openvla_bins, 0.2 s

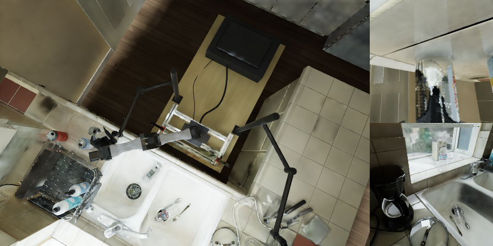R -545 52 1142, -46 -58 67, -85 51 -14, 74. Camera 1233, 0 -15 -99

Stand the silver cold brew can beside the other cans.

128 127 128 128 127 128 254
